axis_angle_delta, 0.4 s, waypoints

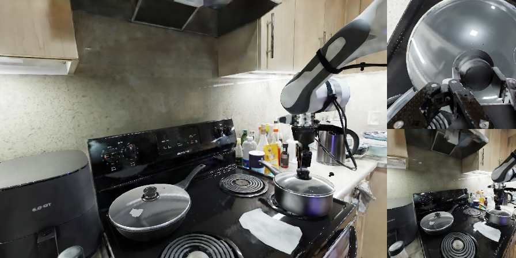R 452 -231 124, -1 1 -100, -58 81 1, 42. Camera 146 448 409, 81 -56 -17, -58 -81 -6

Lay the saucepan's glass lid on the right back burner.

position: 3.2 0.8 5.5; rotation: -0.15 -0.12 -0.98 1.4; gripper: 0.2
